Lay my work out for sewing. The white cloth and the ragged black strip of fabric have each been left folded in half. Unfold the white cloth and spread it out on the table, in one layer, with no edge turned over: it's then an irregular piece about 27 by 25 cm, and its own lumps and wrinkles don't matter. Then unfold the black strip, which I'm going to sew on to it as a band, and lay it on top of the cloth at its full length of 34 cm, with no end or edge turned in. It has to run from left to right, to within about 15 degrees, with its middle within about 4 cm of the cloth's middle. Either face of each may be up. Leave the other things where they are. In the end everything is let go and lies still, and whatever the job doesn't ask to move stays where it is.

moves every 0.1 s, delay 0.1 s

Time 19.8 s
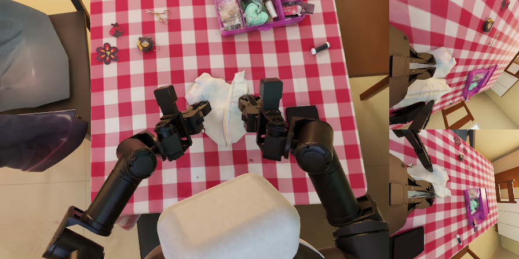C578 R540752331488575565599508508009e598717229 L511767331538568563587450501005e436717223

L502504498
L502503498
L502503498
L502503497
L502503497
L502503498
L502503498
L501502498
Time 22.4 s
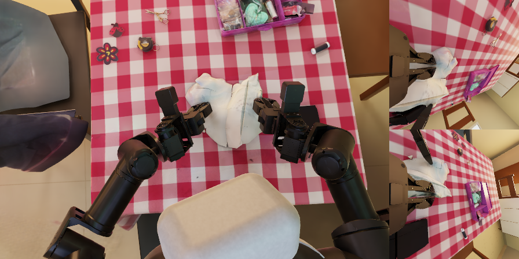C578 R553758330486575564599515504009e606713221 L511769330539568562587450501005e437717223

R518526497499501501492
R513522498
R512520498500501500492 Le495498503
R507511499 Le495498503
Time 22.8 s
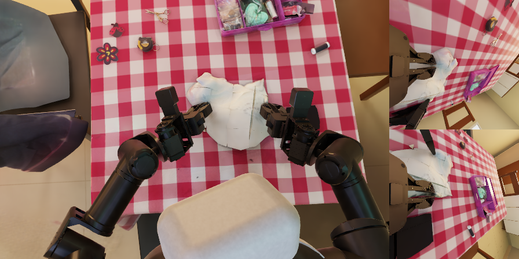C578 R558767329484575564598518503009e610711217 L512769330539568562587450501005e437717223

R503506497
R501502499
L500498501
hold
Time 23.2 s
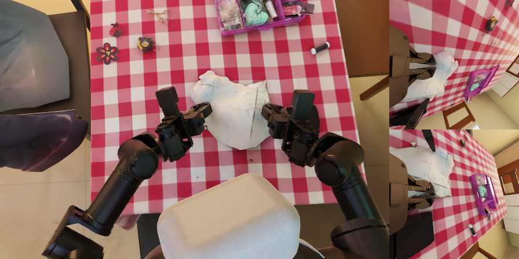C578 R560769329485575564598518503009e610710216 L511770330538568562587450501005e436717223

hold
hold
hold
hold
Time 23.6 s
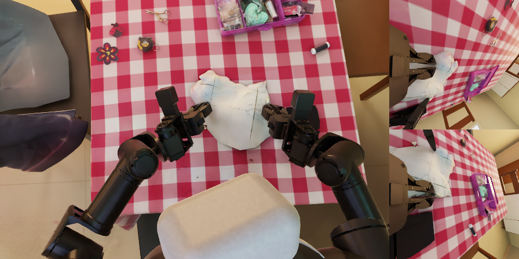C578 R560769329485575564598517503009e610710216 L511769331538568562587450501005e436717224

hold
hold
hold
R499500500500499500524
R499500500500499500524
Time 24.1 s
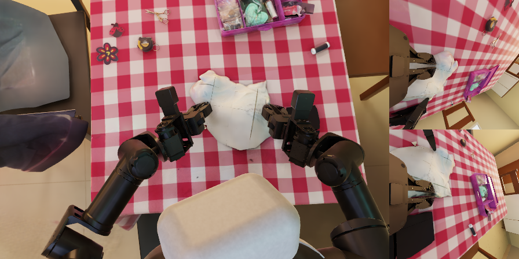C578 R560769329485575564598517503011e610710216 L511769331538568562587450501005e436717224

R500500500500500500520
R500500500500500500507
hold
hold
